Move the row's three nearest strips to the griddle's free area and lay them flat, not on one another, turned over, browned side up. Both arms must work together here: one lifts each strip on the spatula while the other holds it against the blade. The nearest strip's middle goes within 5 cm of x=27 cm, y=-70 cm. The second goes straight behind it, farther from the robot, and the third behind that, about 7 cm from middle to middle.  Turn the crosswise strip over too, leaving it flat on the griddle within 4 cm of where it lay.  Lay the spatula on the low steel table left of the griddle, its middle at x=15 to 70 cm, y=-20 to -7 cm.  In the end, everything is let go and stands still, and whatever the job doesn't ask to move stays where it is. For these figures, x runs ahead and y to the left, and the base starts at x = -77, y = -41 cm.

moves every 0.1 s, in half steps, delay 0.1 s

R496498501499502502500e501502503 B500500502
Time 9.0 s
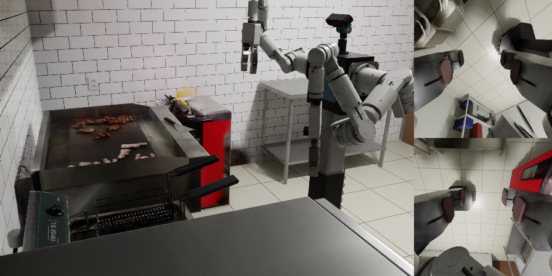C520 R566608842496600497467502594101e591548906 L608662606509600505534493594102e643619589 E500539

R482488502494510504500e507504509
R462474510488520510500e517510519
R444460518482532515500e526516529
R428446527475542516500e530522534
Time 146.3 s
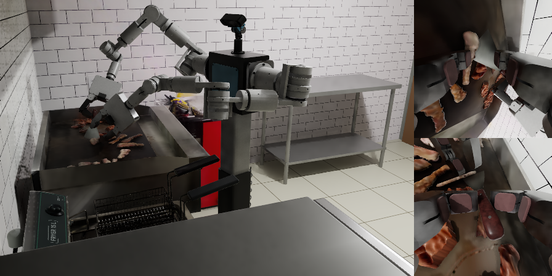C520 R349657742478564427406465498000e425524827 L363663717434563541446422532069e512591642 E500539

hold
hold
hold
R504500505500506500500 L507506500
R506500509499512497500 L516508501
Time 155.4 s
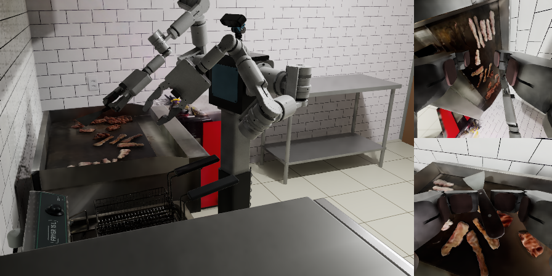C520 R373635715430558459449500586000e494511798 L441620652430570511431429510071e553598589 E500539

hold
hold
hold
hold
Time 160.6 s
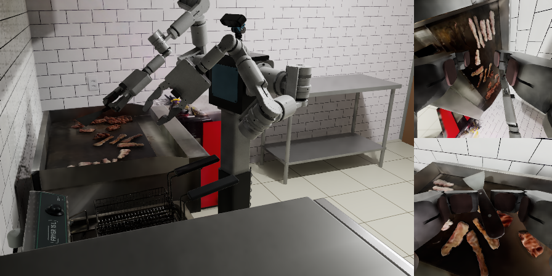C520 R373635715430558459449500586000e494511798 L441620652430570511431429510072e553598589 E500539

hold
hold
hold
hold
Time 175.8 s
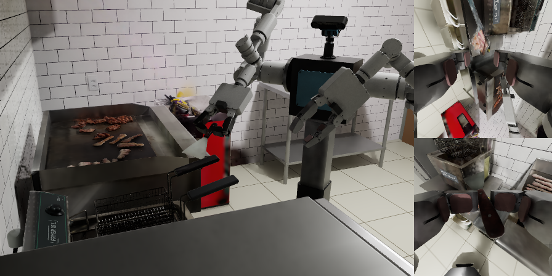C520 R498635617448558437423500564000e583511736 L583620581430570487431429486072e710598560 E500539

hold
hold
hold
hold
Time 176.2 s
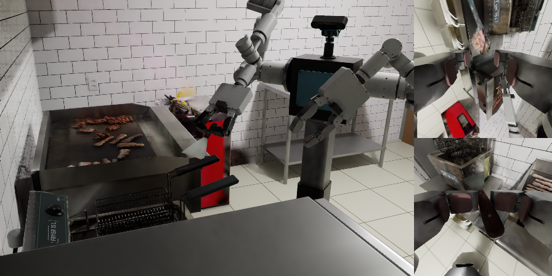C520 R498635617448558437423500564000e583511736 L583620581430570487431429486071e710598560 E500539

hold
hold
hold
hold
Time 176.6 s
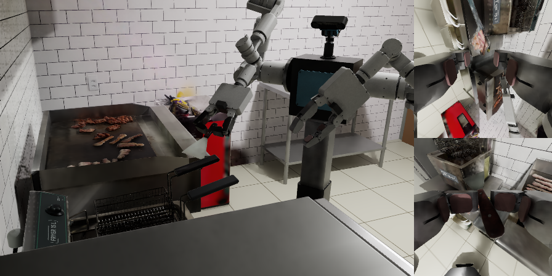C520 R498635617448558437423500564000e583511736 L583620581430570487431429486070e710598560 E500539

hold
hold
hold
hold
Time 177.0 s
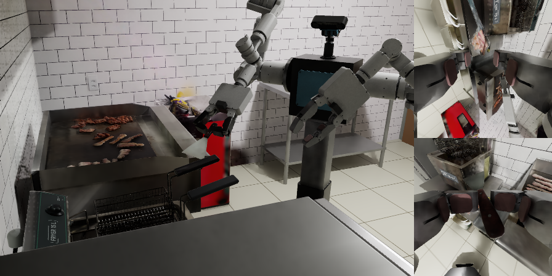C520 R498635617448558437423500564000e583511736 L583620581430570487431429486070e710598560 E500539

hold
hold
hold
hold
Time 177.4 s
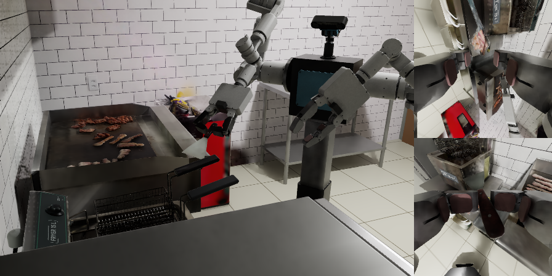C520 R498635617448558437423500564000e583511736 L583620581430570487431429486071e710598560 E500539

hold
hold
hold
hold
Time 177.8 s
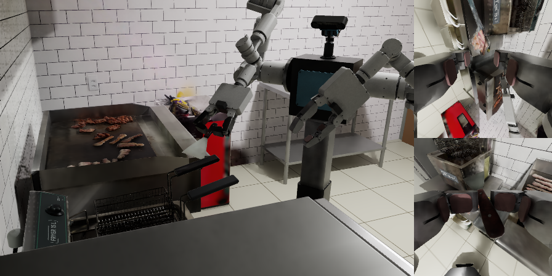C520 R498635617448558437423500564000e583511736 L583620581430570487431429486072e710598560 E500539

hold
hold
hold
hold
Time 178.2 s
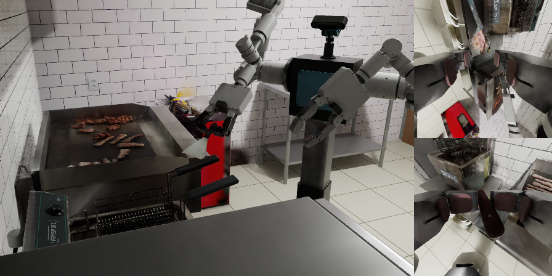C520 R498635617448558437423500564000e583511736 L583620581430570487431429486071e710598560 E500539

hold
hold
hold
hold
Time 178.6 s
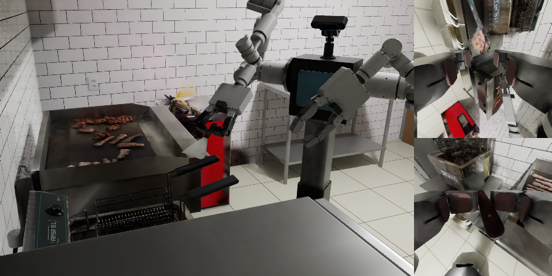C520 R498635617448558437423500564000e583511736 L583620581430570487431429486069e710598560 E500539

hold
hold
hold
hold
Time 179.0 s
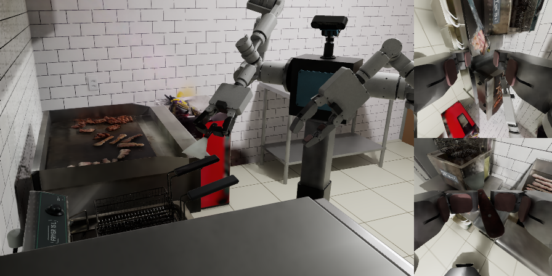C520 R498635617448558437423500564000e583511736 L583620581430570487431429486070e710598560 E500539

hold
hold
hold
hold
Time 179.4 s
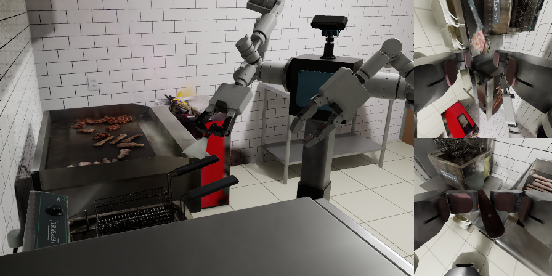C520 R498635617448558437423500564000e583511736 L583620581430570487431429486071e710598560 E500539

hold
hold
hold
hold
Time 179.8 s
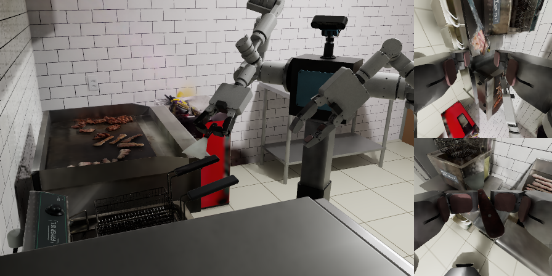C520 R498635617448558437423500564000e583511736 L583620581430570487431429486071e710598560 E500539

hold
hold
hold
hold
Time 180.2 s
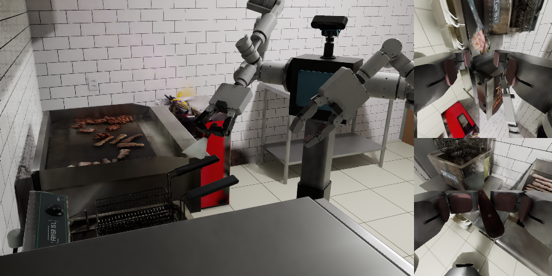C520 R498635617448558437423500564000e583511736 L583620581430570487431429486069e710598560 E500539

hold
hold
hold
hold
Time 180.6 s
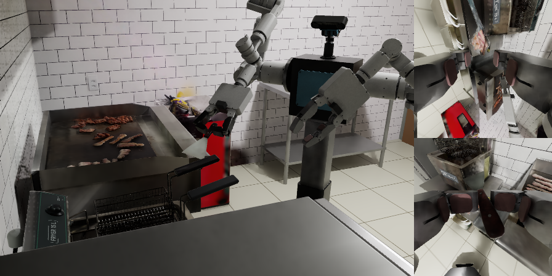C520 R498635617448558437423500564000e583511736 L583620581430570487431429486070e710598560 E500539

hold
hold
hold
hold
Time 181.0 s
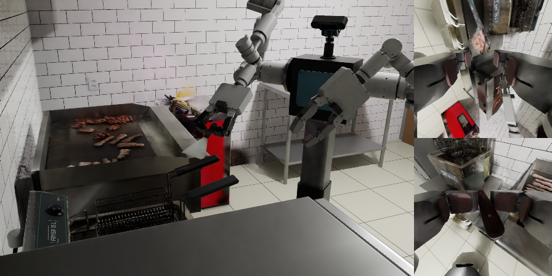C520 R498635617448558437423500564000e583511736 L583620581430570487431429486070e710598560 E500539

hold
hold
hold
hold
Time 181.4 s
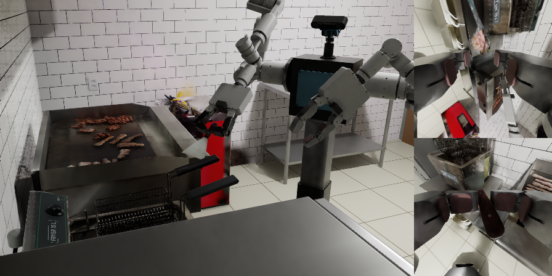C520 R498635617448558437423500564000e583511736 L583620581430570487431429486072e710598560 E500539

R510522497503506498500
R520542498505510497500
R532554497507510495500
R532560500508512494500
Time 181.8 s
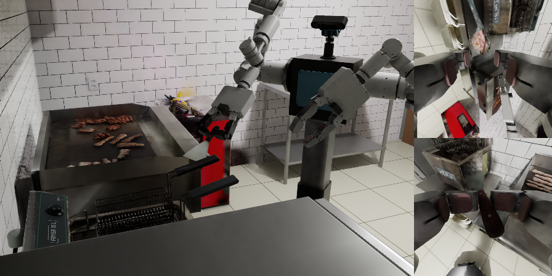C520 R500640618446561442427500568000e585513732 L583620581430570487431429486071e710598560 E500539

R538568498507514493500
R540574498507516493500
R546582502509516491500
R550590501509518491500
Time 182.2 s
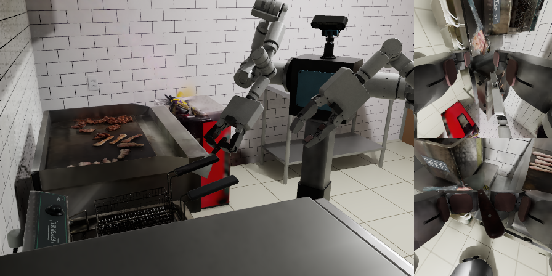C520 R507654618443566452436500576000e585518722 L583620581430570487431429486070e710598560 E500539

R553600509507520490500
R558606513509518489500
R551610523507518490500
R549612527506520491500e426576413
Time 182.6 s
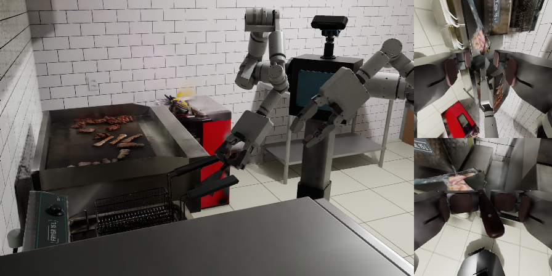C520 R516674620441572464448500585000e572527706 L584620581430570487431429486069e710598560 E500539

R545614532504522492500e425594411
R543618533504522492500
R532622534504524495500
R520622532502526496500e438652426
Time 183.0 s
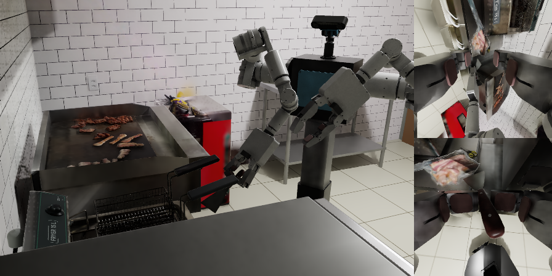C520 R523697626439575476463500593000e559548688 L584620581430570487431429486070e710598560 E500539

R510626527502524499500
R499628523501524504500
R469616505499516513500e475680471
R453612496498508514500
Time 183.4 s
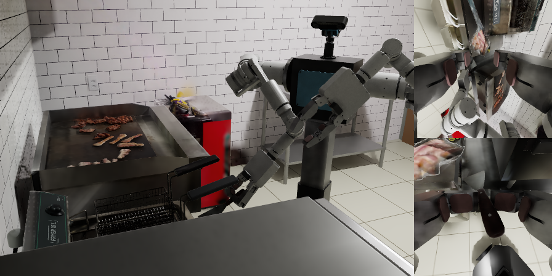C520 R522721629433572486480500598000e550580677 L584620581430570487431429486072e710598560 E500539

R435598488498500518500
R424584480498496521500e506634513
R420580484496494522500
R420580488497494520500
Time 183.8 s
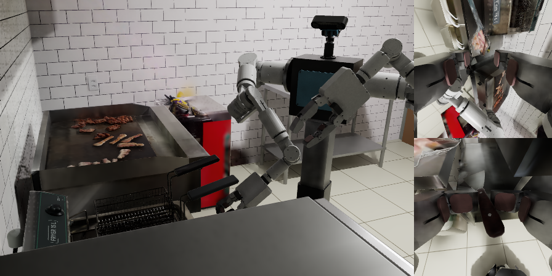C520 R507739624423561483479500598000e551610677 L584620581430570487431429486071e710598560 E500539

R426570489499494516500
R421558485499494516500
R424542480496496512500
R432530480496496508500
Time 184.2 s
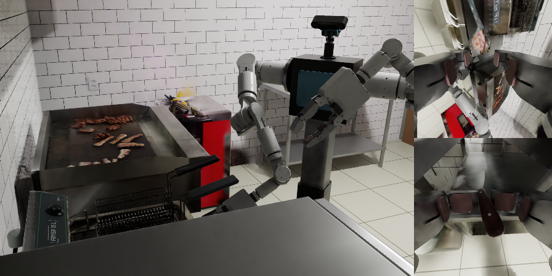C520 R491752620417551478474500597000e555629682 L584620581430570487431429486070e710598560 E500539

R435522475497496507500
R437516474497498507500
R448518478
R460522485498498501500e525538521
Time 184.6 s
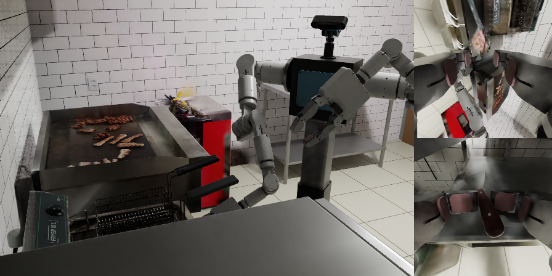C520 R476756614415546475472501596000e557639687 L584620581430570487431429486070e710598560 E500539

R469522488e526536523
R472516488
R478518493500500503500
R486520498e515538514
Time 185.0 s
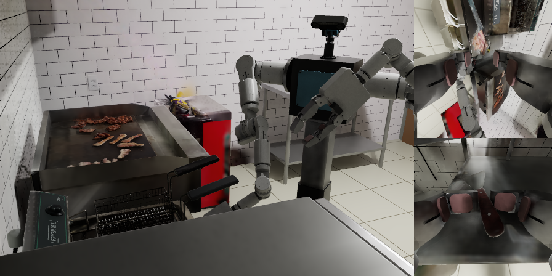C520 R470761611415546474471501596000e562647692 L584621581430570487431429486071e710598560 E500539

R490514497e507522510
R496502498
L500496500
L500494500
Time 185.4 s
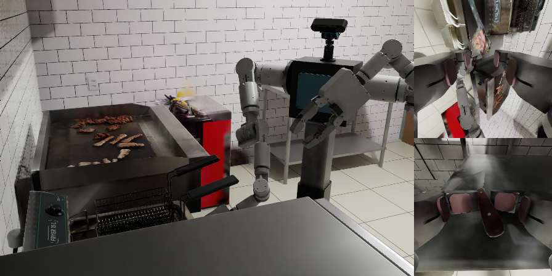C520 R468763611415545474471501596000e564651693 L584621581430570487431429486072e710600560 E500539

hold
hold
hold
hold
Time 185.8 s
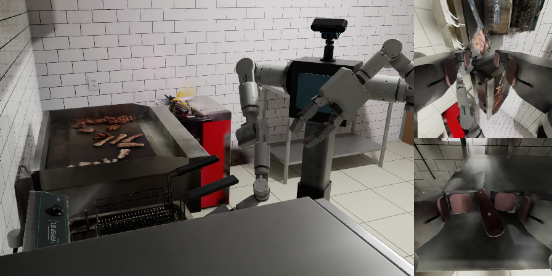C520 R468763611415545474471501596000e564651693 L584621581430570487431429486071e710599560 E500539

hold
hold
hold
hold
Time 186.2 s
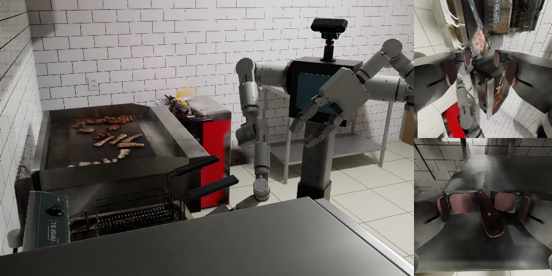C520 R468763611415545474471501596000e564651693 L584621581430570487431429486070e710599560 E500539

hold
hold
hold
hold
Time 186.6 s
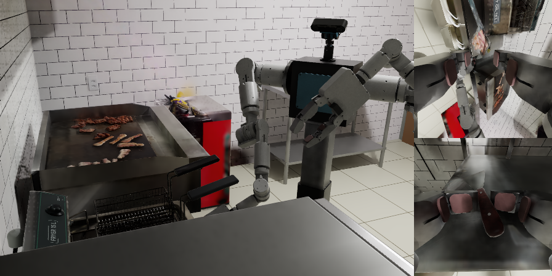C520 R468763611415545474471501596000e564651693 L584621581430570487431429486069e710599560 E500539

hold
hold
hold
hold
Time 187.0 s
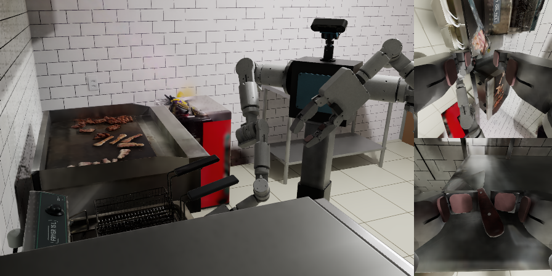C520 R468763611415545474471501596000e564651693 L584621581430570487431429486070e710599560 E500539

hold
hold
hold
hold
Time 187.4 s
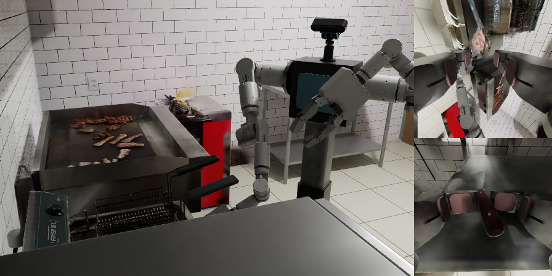C520 R468763611415545474471501596000e564651693 L584621581430570487431429486071e710599560 E500539

hold
hold
hold
hold
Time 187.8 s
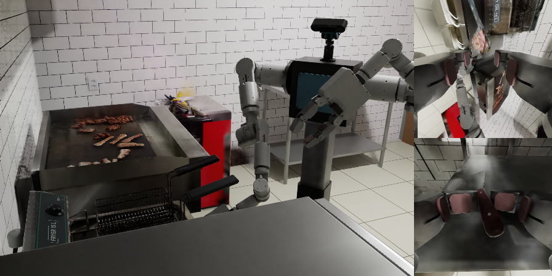C520 R468763611415545474471501596000e564651693 L584621581430570487431429486072e710599560 E500539

hold
hold
hold
hold
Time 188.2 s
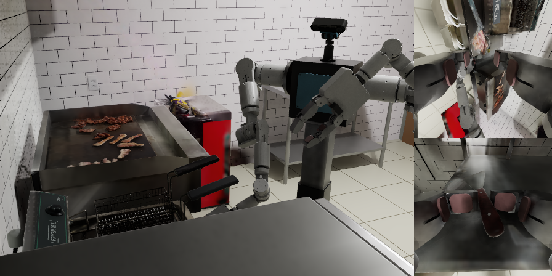C520 R468763611415545474471501596000e564651693 L584621581430570487431429486071e710599560 E500539

hold
hold
hold
hold
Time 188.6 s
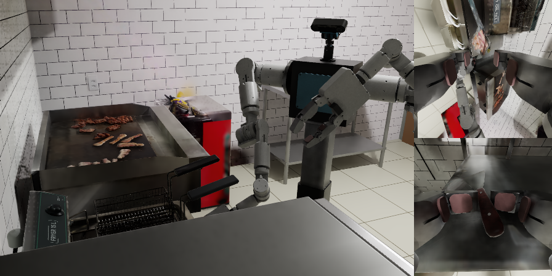C520 R468763611415545474471501596000e564651693 L584621581430570487431429486070e710599560 E500539

hold
hold
hold
hold
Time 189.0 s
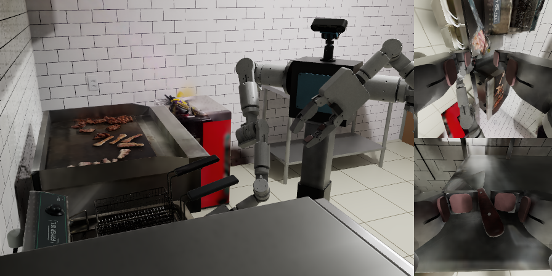C520 R468763611415545474471501596000e564651693 L584621581430570487431429486069e710599560 E500539

hold
hold
hold
hold
